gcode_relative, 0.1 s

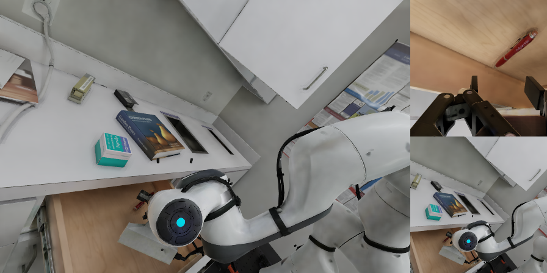R 450 280 -72, 45 -58 -68, 76 64 -5, 59. Camera 244 689 356, 46 -84 -29, -59 -53 60

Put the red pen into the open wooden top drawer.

G91 G1 X1.4 Y-0.7 Z-3.0 A0.2 B-0.3 C-0.9 S61.3
